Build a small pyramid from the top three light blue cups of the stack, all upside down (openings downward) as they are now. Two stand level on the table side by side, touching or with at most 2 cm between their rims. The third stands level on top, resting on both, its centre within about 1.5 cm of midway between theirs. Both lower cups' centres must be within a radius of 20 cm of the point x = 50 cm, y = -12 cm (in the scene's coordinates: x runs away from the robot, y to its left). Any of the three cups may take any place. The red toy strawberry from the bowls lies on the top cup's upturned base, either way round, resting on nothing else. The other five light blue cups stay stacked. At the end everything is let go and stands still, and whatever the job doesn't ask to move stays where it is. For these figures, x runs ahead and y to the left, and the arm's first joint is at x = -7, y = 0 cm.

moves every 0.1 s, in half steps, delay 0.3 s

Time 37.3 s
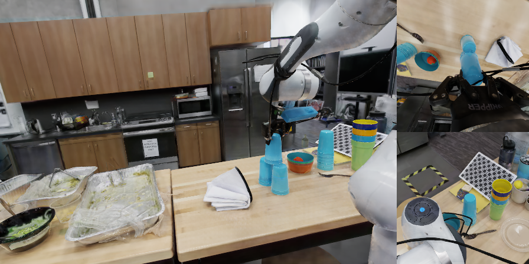C514 R571575458490597524407500463055e592468333

R500498503
hold
hold
hold
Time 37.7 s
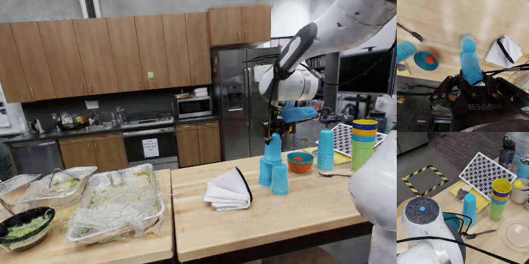C514 R570575458489596524407499462055e592468334

hold
R500500497499500499533
R500498497499500499533
R500498497499500499533
R500498497499500499525
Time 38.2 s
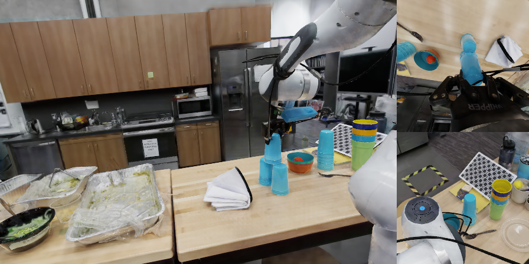C514 R570575459489596524407499462055e592468334

R500486497499500499515
R500474497499500499507
R500440497
R500410494
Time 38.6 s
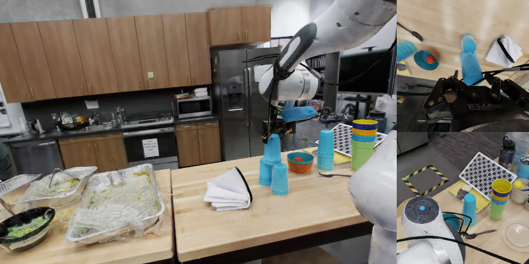C514 R570574459489596524407499462084e592468334

R518398505497516500500
R538398514494532500500
R567430530492556500500
R587462547487574501500
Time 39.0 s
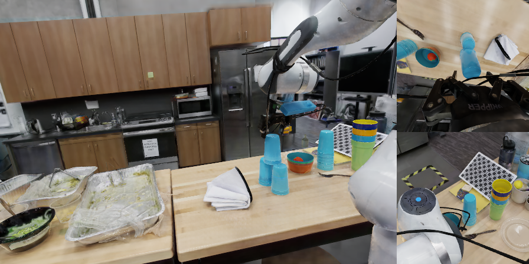C514 R569567460489597524408498462087e593468333

R591494554484586501500
R589516562482590501500
R583526564482592501500
R578528564482592501500
